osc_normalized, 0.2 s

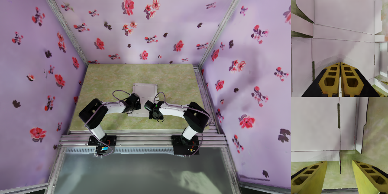R 182 -95 16, 16 -1 -99, -3 -100 1, 55. L 284 43 15, 42 -38 -83, -5 -92 39, 0. Camera -165 -5 951, 50 -1 -87, 0 -100 1

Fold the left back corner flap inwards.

[-0.013, 0.001, 0.069, 0.000, 0.000, 0.000, -0.18, 0.000, 0.000, 0.000, -0.006, 0.000, 0.000, 1.00]
